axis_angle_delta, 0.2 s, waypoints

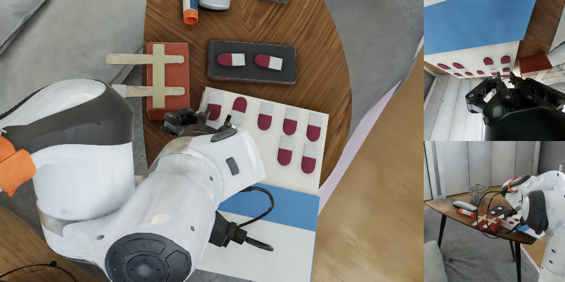R 503 -483 32, 65 -14 -75, 28 96 6, 31. Camera 299 -480 629, 27 0 -96, 10 -99 3

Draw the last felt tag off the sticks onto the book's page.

position: -0.4 1.0 2.8; rotation: -0.03 0.10 -0.99 14.2; gripper: 3.1
